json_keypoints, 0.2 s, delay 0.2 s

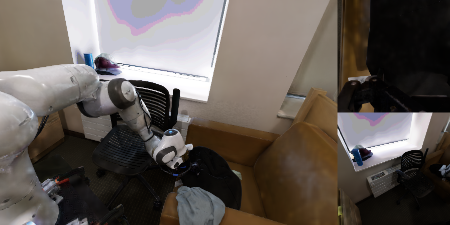R 655 -152 -270, 24 -33 -91, 46 -79 41, 86. Camera 20 -416 523, 71 52 -48, 62 -78 8
{"arm": {"points": [625.7, -112.4, -160.0, 630.3, -109.8, -291.1, 679.5, -193.5, -248.0]}}

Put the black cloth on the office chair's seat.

{"arm": {"points": [625.4, -113.0, -163.2, 644.1, -134.5, -282.1, 665.7, -171.1, -262.9]}}
